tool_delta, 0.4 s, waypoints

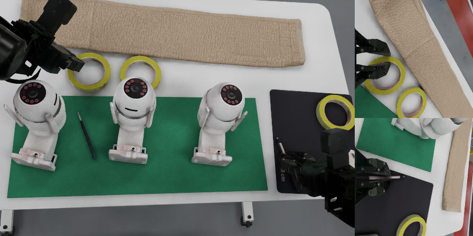R 399 835 230, -14 82 56, 97 -1 25, 9. L -145 833 463, 30 87 40, 80 0 -60, 16. Camera 851, 13 93 35, 99 -14 0

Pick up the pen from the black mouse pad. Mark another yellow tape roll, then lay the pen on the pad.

R500502500500500500491 L500500500500500500484
